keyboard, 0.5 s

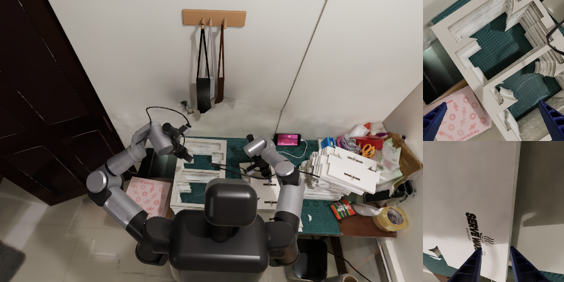R 358 1302 597, 33 91 -25, 3 26 97, 32. L -122 1024 602, 25 91 34, 81 0 -59, 103. Camera 1368, 1 84 55, 100 -2 0

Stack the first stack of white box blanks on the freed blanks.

R> f15 s1
